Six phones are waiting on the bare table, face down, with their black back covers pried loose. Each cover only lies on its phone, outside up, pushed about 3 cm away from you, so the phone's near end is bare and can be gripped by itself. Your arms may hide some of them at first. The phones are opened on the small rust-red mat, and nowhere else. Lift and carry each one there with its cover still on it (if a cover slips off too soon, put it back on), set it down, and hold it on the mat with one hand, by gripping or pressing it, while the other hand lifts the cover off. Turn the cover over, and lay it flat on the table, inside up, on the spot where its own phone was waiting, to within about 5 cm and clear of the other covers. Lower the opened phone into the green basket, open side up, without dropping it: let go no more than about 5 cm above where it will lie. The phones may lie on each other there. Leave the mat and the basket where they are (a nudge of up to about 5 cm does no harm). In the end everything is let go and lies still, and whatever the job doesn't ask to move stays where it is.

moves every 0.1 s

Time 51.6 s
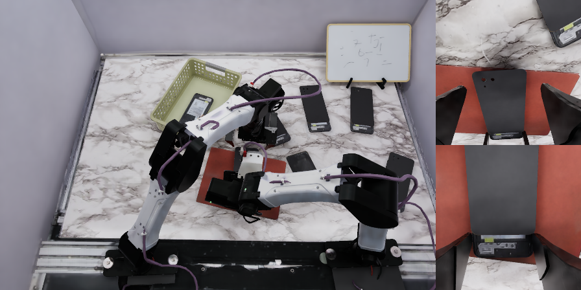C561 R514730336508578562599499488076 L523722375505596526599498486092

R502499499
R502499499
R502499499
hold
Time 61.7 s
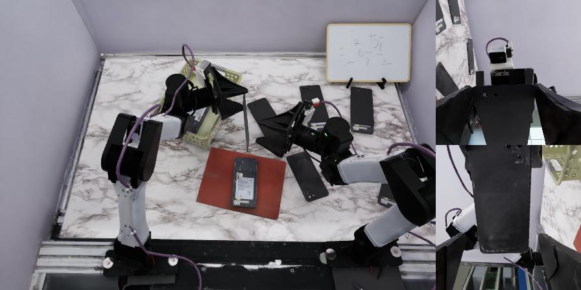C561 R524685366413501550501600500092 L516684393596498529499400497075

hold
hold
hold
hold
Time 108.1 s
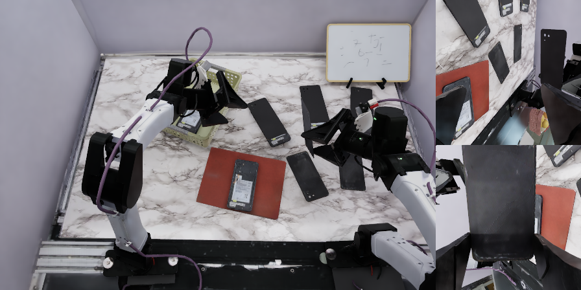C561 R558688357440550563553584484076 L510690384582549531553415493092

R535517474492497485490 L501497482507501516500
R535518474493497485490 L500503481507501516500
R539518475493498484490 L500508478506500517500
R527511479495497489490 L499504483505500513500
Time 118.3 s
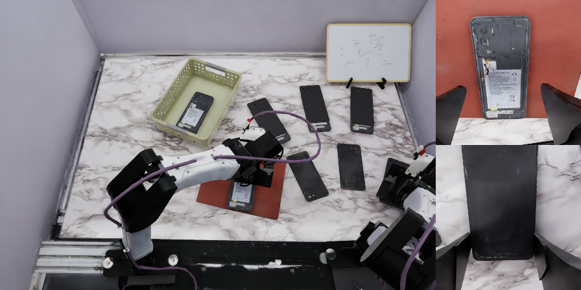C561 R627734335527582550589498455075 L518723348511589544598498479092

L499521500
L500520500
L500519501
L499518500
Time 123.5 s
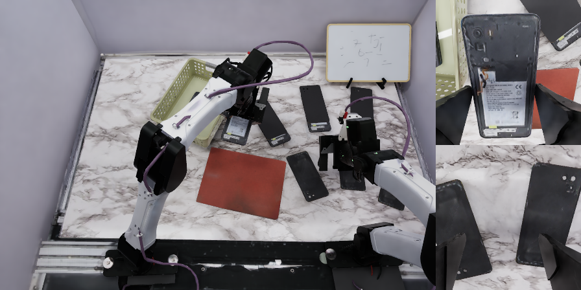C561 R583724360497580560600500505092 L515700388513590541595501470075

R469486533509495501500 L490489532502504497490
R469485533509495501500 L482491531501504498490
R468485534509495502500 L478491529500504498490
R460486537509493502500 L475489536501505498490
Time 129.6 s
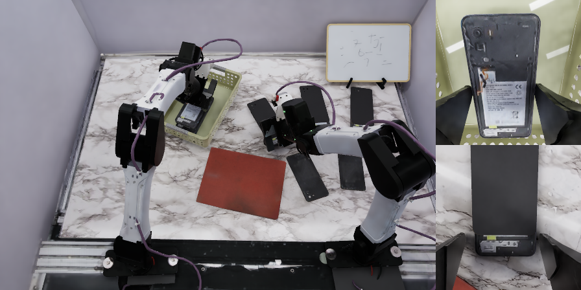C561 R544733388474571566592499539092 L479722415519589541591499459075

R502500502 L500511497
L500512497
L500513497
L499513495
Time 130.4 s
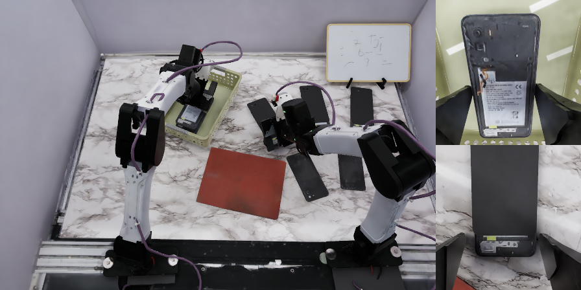C561 R544733388473571566592499539092 L479725416519589542591499459075

L499508495
L499507495
L500503497
hold
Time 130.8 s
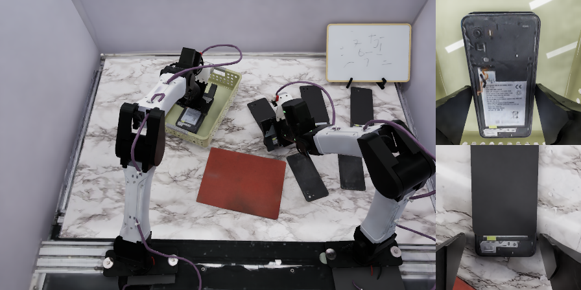C561 R544733388473571566592499539092 L479727414519590540591499459075

hold
hold
hold
hold
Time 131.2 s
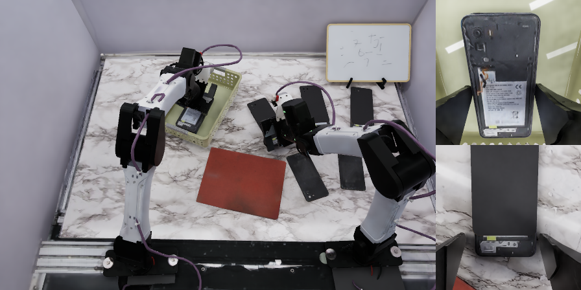C561 R544733388473571566592499539092 L479727415519590540591499459075

R500500500500500500469 L500499500500500500518
R500500500500500500469 L500499500500500500518
R500500500500501500477 L500499500500500500516
R500500500500500500487
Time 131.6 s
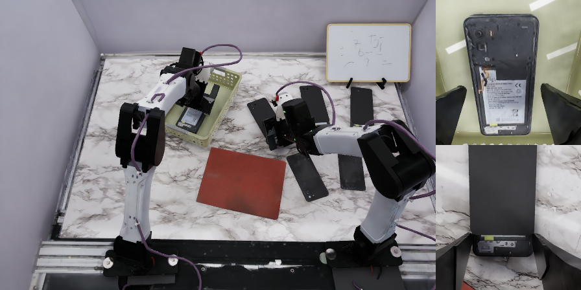C561 R544733388474571566592498538076 L479727415519589541591499459092

R500500500500500500487
R499500500500500500487
hold
L500499499
L500498499
R499496500 L500489499
R499493500 L500480499
R499485500 L500465499
R499479500 L501453501
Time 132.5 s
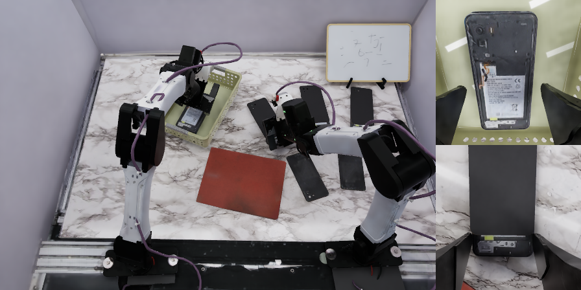C561 R544733388474571566592498538076 L479723415519590540591499459092

R499477500 L501454501
R499476499 L500458498
R499475500 L499463494
R498475502 L499466494
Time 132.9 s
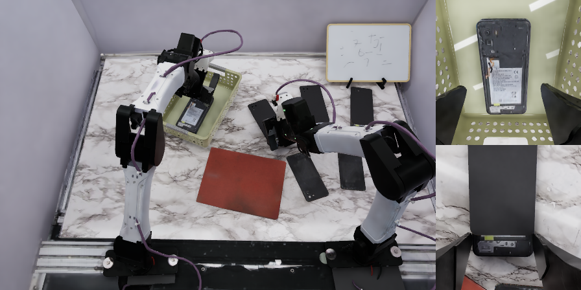C561 R545733387475573563592498538076 L479714416519589541591499459092

R497474504503500502490 L499468495
R496474506504500502490 L499473495
R496474506504500502490 L499478495
R496475507505500502490 L499481496
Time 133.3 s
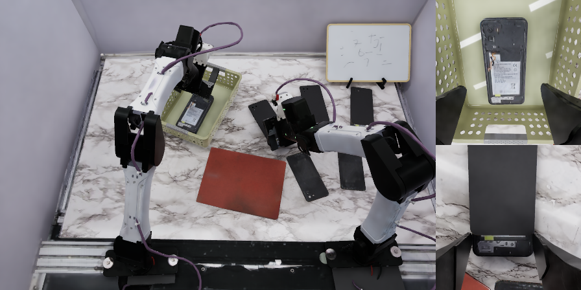C561 R545732387476574562592498538076 L479707415519589541591500459092

R496475507505500503490 L499482497
R496475507505500503490 L499484498
R496475507505500503490 L499487498
R495476508505500503490 L499491497
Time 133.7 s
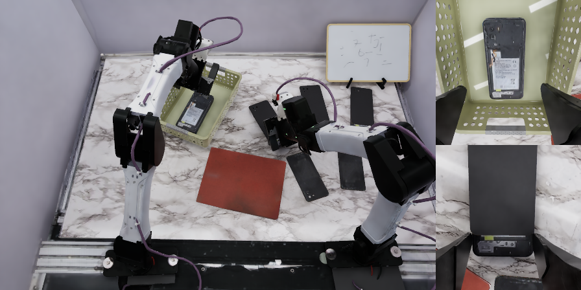C561 R546731386476575562592498538076 L479702415519589542591500459092

R494479510506500503490 L499494498
R494485509505500503490 L499499498
R496493506503500502490 L500501498
R498499503
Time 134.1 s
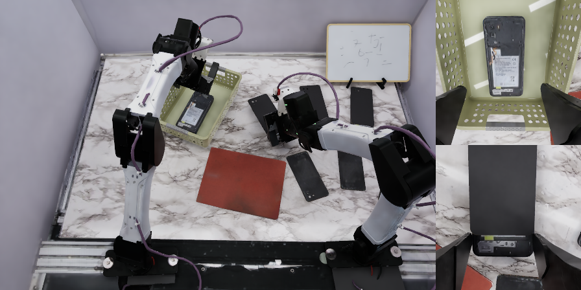C561 R545726388475572564592498538076 L479701415519589541591500459092

R499500503
R498500503
R499500502 L500504500
L500506500
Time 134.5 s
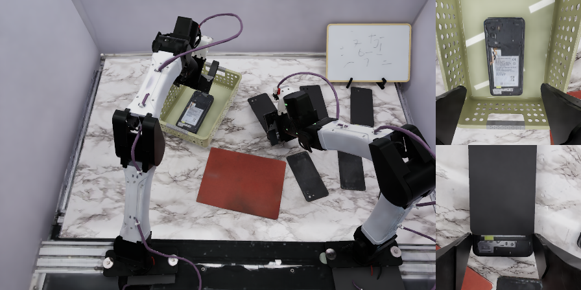C561 R544726388474571565592499538076 L479700415519589542591500459092

L500506499
R500502499 L500503500
R500503499
R501503499
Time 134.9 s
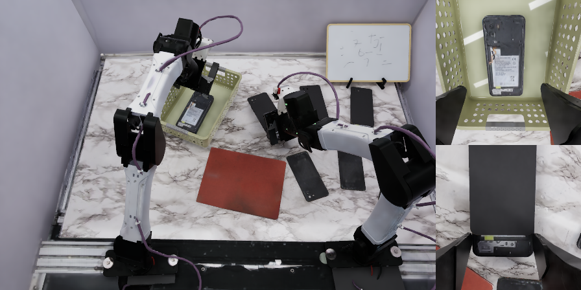C561 R544725389474571566592499538076 L479702415518590540591499459092

R501503499
R500498497499501499490
R498493495499502499490
R494485486499507500490 L503498498
R490476478499512499490 L506498495500499500500
R483473468500515499490 L514498488499498500500
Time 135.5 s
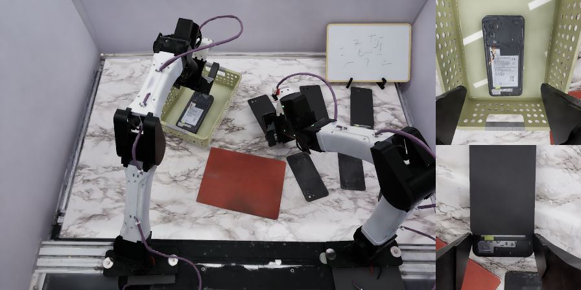C561 R541723385477571566594500533076 L479702415519590540592499460092

R481475463500516500490 L521499481499496501500
R487484466500517499490 L522499479498496501500
R492494465499518498490 L526495474499495501500
R494499463498519496490 L526488475502494501500
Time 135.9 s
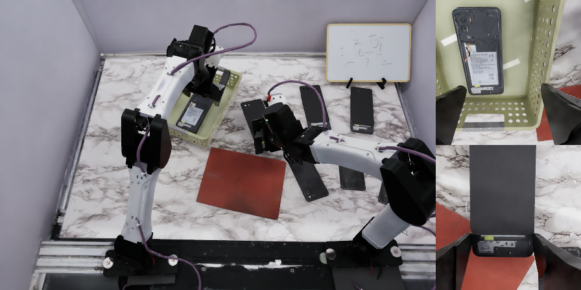C561 R532718375482570569597502524076 L489705408519592535591497460092

R493500460499519496490 L527486471502493501500
R499498471499515496490 L517485481504494501500
R500495473501516496490 L519486482504493501500
R499494473502517496490 L521490479503493501500
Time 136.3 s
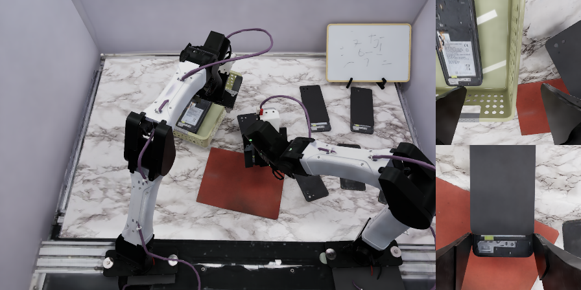C561 R526719364488572568599503514076 L497704401517592534593497462092

R498493472502517496490 L522492477502493501500
R493497464501516495490 L525492473502493501500
R496502463501517494490 L528490472503493501500
R503506471501517492490 L522490476503493501500
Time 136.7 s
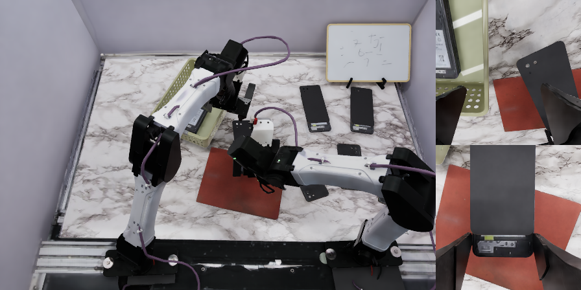C561 R517715354491571569600509505076 L506704392516593533594497465092

R505514470500517490490 L522490475503493501500
R508518470500518488490 L522491474502492501500
R510516475502516488490 L516492477501492502500
R510519474502516488490 L517496474501492502500
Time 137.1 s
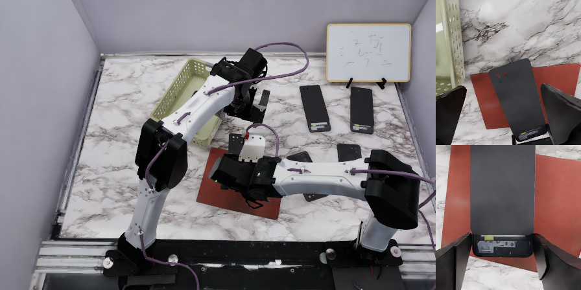C561 R511718344497574567599510493076 L516704385515593533595496468092

R513522476503517488490 L519500472500492503500
R515520482504516487490 L518502474500492503500
R516523484504513487490 L515511475500492503500
R520522488505510486490 L511520479500492503500
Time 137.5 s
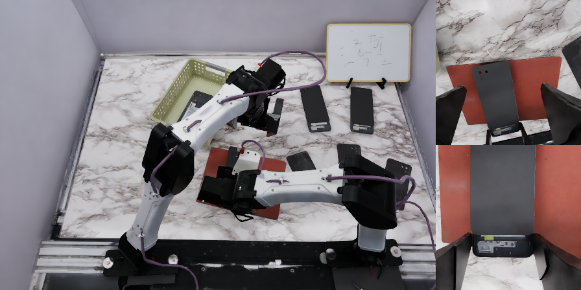C561 R507724337505576565598510481076 L524705377515593533595496470092

R523516495506507486490 L504521486500493504500
R524513500506504486490 L499523494501494503500
R525510503506503486490 L499522501503495502500
R525511503505502486490 L498525501503496502500
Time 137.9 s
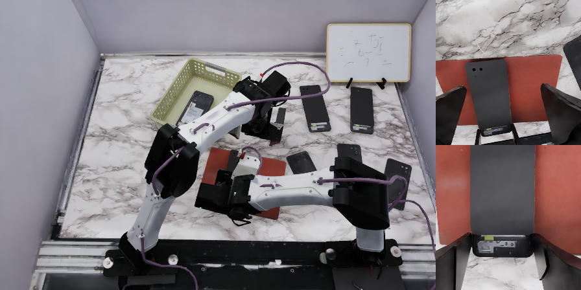C561 R507727336507575565597511477076 L526711374512594531596496474092

R526511502505501485490 L497524501503497502500
R526511502504500485490 L498520503504498502500
R526511502504500485490 L498518504504498502500
R527511502504500485490 L498515503504498502500
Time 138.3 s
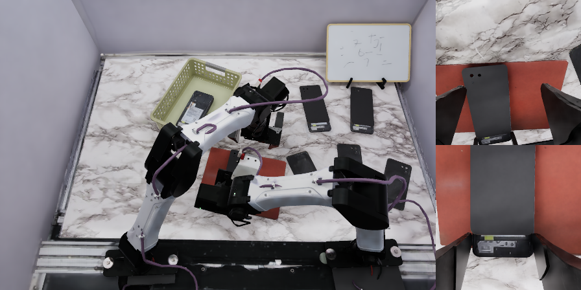C561 R506727336507575566596511476076 L526716374512594531597496475092

R527511502504500485490 L497513502503498502500
R527511502504500485490 L496515501502498502500
R526510502504500485490 L495515501502498503500
R525508501503500486490 L495517500502499503500
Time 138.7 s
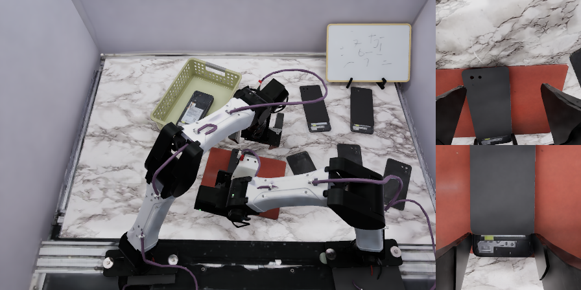C561 R508729336511573568597508476076 L526718374513594532597496475092

R521504500502500489490 L495515500502499503500
R516501499500500492490 L495514500502499503500
R509499499500500496490 L495511500502499503500
R503498499 L495510499502499503500
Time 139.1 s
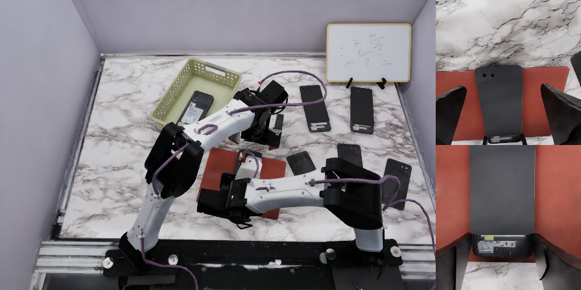C561 R513730336517571568597499476076 L526719375513594533597495475092

R499498500 L495510499501499504500
R498498500 L494509498501499504500
R498498500 L495507499501499503500
R498498500 L496506499
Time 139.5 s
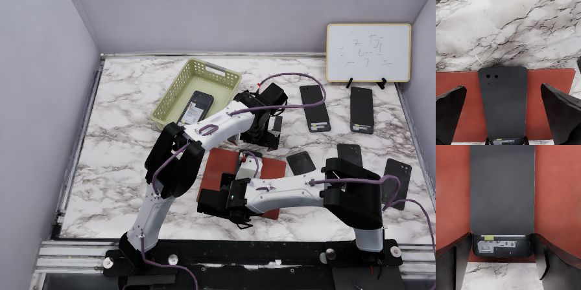C561 R513730336517571568597499476076 L525721374510594533597498475092

R498498500 L498503500
R498498500
R498498500
R498498500
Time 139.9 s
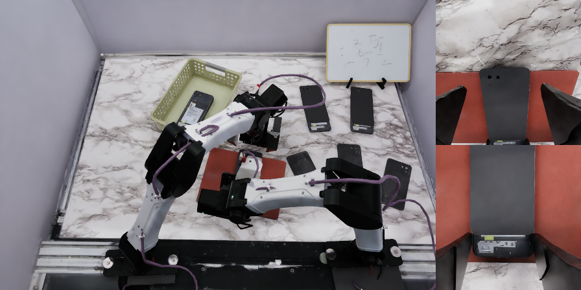C561 R513730336517571568597499476076 L525722374510594534597499476092

R498498500
R498498500
R498499500
R499501500502500500490 L500504499
R499503499504500500490 L500508497
R499505500506500500490 L500515497
R500507501506500499490 L500517497
R501508502506501498490 L501516499
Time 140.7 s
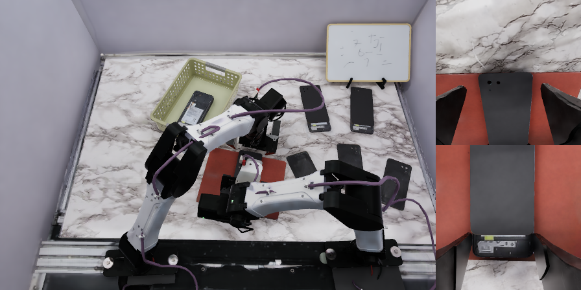C561 R513730335517569570597500477076 L524725373509594533597499476092

R501508504505501498490 L502512501
R501509503504501498490 L501512501
R501509503503500498490 L501512501
R501509503503500498490 L500514500
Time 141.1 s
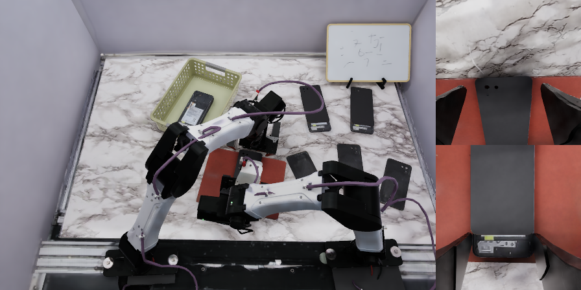C561 R513730336517567572597501476076 L525728374510593534597498476092

R502509502502500498490 L500514500
R502508502 L500513499
R502508502 L500511499
R502508502 L500508499
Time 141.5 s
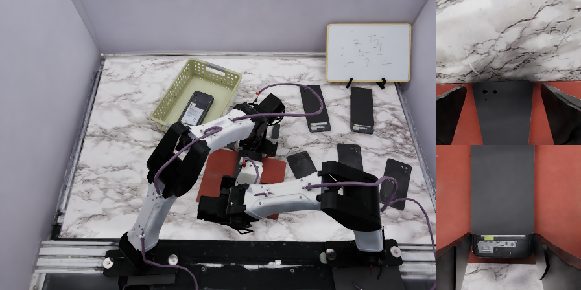C561 R513731336517566573597501476076 L525730374510593534597498476092

R502508501 L499506499
R502506500 L499505499
R501504500 L499506499
R501503500 L499505499
